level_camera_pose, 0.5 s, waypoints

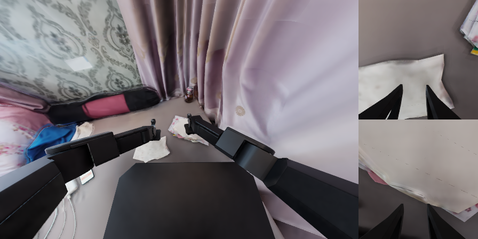R 73 666 301, -7 100 -2, 98 7 20, 33. L -176 677 272, 4 99 16, 100 -5 2, 33. Base. Camera 757, -1 85 53, 100 1 0
R518667325493600498598507520033 L456669318504599516600495502033 B500500500

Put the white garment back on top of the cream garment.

R516668324493600497597507525034 L453670314505599514600494506034
